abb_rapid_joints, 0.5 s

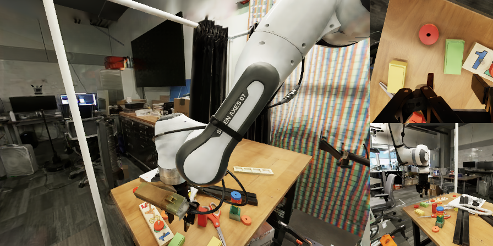R joints 8 10 23 -138 -8 145 109, 420 251 94, -2 -1 -100, 95 30 -2, 51. Camera 114 478 511, 73 -64 -24, -66 -75 -3
MoveAbsJ [7.6,9.7,22.7,-137.8,-8.2,144.7,109.0], vmax, fine, tool0;
g_MoveTo 51.1;

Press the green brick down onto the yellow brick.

MoveAbsJ [8.5,11.5,22.5,-136.7,-9.8,146.3,111.5], vmax, fine, tool0;
g_MoveTo 51.2;
